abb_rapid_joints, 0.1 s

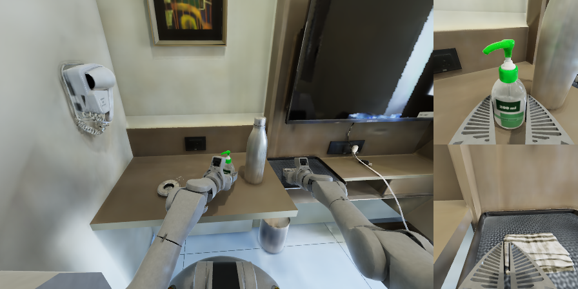R joints -55 -11 6 -51 2 -19 12, 558 -358 -39, 88 0 -47, 0 -100 0, 9. L joints 80 -3 20 -108 2 46 -1, 419 -22 63, 86 -32 -40, -35 -94 0, 67. Base. Camera -242 26 555, 89 1 -46, 0 -100 0
T_ROB_R: MoveAbsJ [-55.4,-11.1,5.6,-51.2,1.5,-18.6,11.9], vmax, fine, tool0;
T_ROB_R: g_MoveTo 8.5;
T_ROB_L: MoveAbsJ [80.5,-2.9,20.1,-107.7,2.2,46.0,-1.1], vmax, fine, tool0;
T_ROB_L: g_MoveTo 67.5;
Set_base [0.0,0.0,0.0];

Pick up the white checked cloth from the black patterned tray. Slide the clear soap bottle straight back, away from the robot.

T_ROB_R: MoveAbsJ [-56.1,-11.3,5.7,-53.7,1.6,-20.5,11.9], vmax, fine, tool0;
T_ROB_R: g_MoveTo 0.0;
T_ROB_L: MoveAbsJ [80.1,-3.0,20.1,-107.8,2.2,46.5,-1.1], vmax, fine, tool0;
T_ROB_L: g_MoveTo 27.4;
Set_base [-0.2,0.0,0.0];
